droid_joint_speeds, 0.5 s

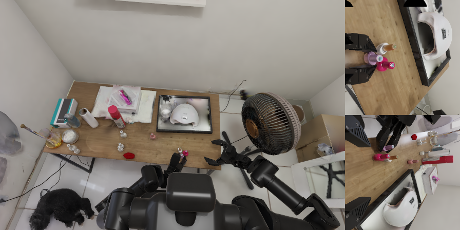R joints 38 -74 -8 -132 -46 13 23, 356 -156 115, 38 74 -55, 89 -45 0, 108. L joints 6 29 -39 -138 52 56 52, 321 -7 32, 65 -28 -71, -39 -92 0, 30. Camera 32 58 1183, 46 1 -89, 5 -100 2

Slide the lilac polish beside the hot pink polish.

[0.00, 0.00, 0.00, 0.00, 0.00, 0.00, 0.00, 0.00, 0.01, 0.00, -0.05, 0.04, -0.06, -0.05, -0.02, 0.81]
